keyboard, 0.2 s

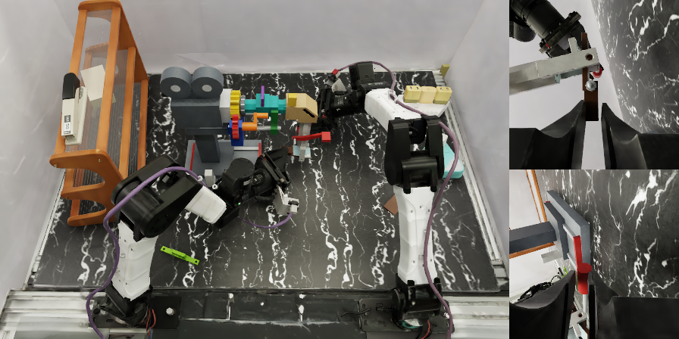R 105 852 664, -85 49 19, 49 87 -4, 13. L 48 836 553, 80 20 57, -23 97 -2, 13. Camera 921, -3 85 52, 100 4 0

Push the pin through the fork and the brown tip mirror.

R> r1 x13 L> x13
